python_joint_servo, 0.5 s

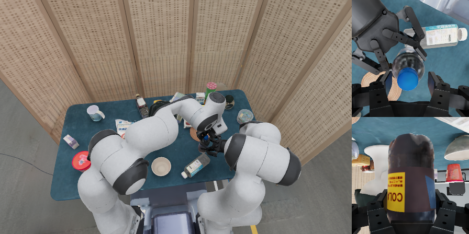R joints -6 2 -19 -156 75 105 -22, 381 -196 175, 29 90 -34, -95 31 0, 54. L joints -57 8 8 -113 -2 120 54, 378 -195 271, -1 1 -100, -53 85 1, 48. Camera -159 -26 1237, 57 0 -82, 1 -100 1
right.servo_j([-0.107, 0.037, -0.335, -2.717, 1.316, 1.830, -0.384])
right.gripper.move(0.054)
left.servo_j([-0.997, 0.141, 0.144, -1.966, -0.028, 2.095, 0.948])
left.gripper.move(0.048)

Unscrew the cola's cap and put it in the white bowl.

right.gripper.move(0.015)
left.servo_j([-0.997, 0.144, 0.144, -1.968, -0.029, 2.110, 0.954])
left.gripper.move(0.044)
